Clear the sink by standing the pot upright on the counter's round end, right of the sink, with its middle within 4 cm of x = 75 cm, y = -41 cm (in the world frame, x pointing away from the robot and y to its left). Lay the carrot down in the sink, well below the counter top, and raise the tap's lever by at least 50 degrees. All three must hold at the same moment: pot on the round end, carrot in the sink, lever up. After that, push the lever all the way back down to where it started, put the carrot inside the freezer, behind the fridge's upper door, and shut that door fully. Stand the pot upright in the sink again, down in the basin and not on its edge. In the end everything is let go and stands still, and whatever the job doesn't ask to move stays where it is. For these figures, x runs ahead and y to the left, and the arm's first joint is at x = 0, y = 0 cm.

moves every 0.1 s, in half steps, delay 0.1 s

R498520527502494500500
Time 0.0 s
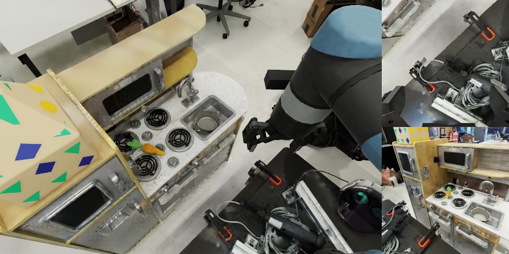C557 R544613310498600502600502500085

R496542553504490501500
R493572588507482503500
R493586602508480503500
R492596612508476503500
R492598612508476501500
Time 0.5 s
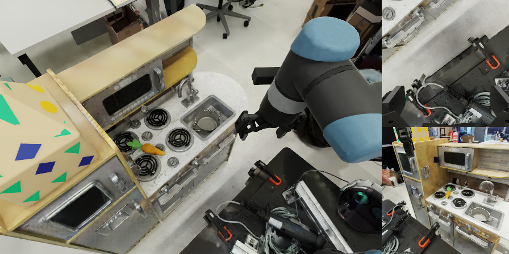C557 R543625327496600507599503511085

R492600612508476503500
R492600610508478503500
R494600610508478503500
R492598610506476501500
R492598612507476503500
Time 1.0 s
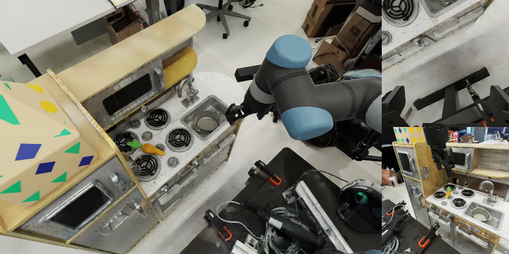C557 R541646353492599514595504530085

R492596612508476503500
R492598612508478503500
R492598612508476503500
R491596615508476503500
R493596614508476503500
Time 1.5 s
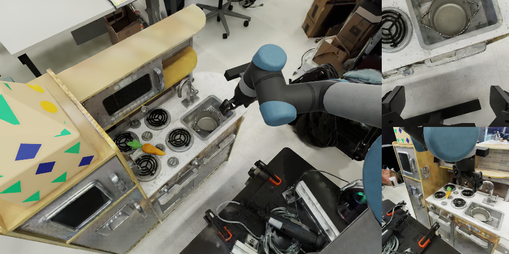C557 R539668380487597519588503547085

R490596613508478503500
R492596612508478503500
R492582596508480503500
R496570580506484501500
R498540541502490502500
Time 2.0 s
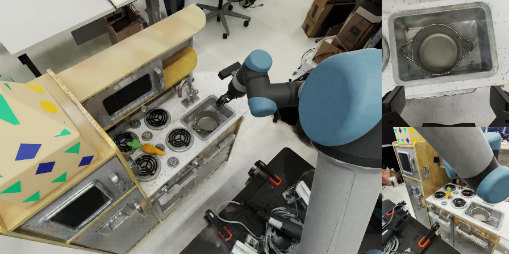C557 R537687405481595524578500562085

R500520516
R502504498
R502504498
R502504498
R502504498
R500504498
R500502498
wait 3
R490522512500486500492
R481542525498470502492
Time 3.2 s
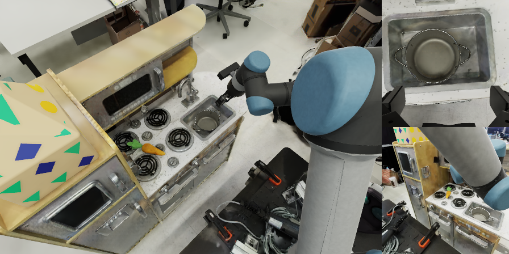C557 R536691409480595523576500565085

R468570543497450505479
R463580552495440505486
R458592559495432505473
R458592561495430505486
R458592561495432505473
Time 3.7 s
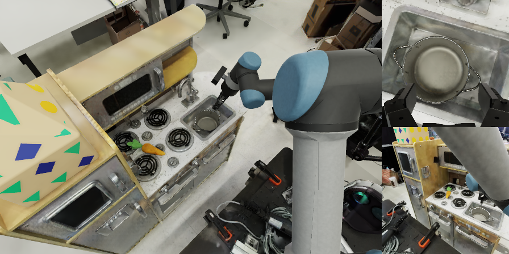C557 R529708419469595509542505590058

R458592559495432505483
R463578550497442505479
R470566541497452505491
R483536523498474502492
R492516511500488502500
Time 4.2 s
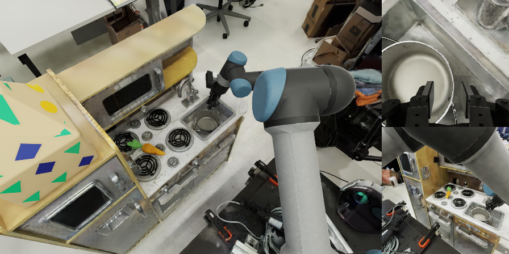C557 R521726431466594490498509600028

hold
hold
hold
hold
R495520497
R493540495
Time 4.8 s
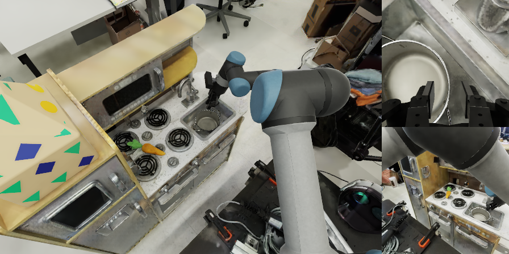C557 R521727431466593490495509599028

R491562493
R491568493
R493556495
R494540499
R496518501500502498472
